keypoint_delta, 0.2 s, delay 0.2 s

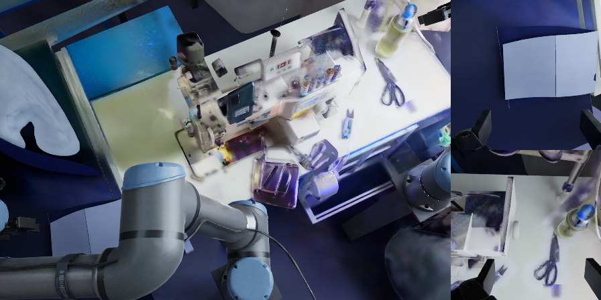R 539 862 697, -22 87 43, 88 0 47, 87. L -548 1112 174, 24 97 5, 95 -25 20, 88. Camera 1327, 0 94 35, 100 0 0

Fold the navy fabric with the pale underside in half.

done
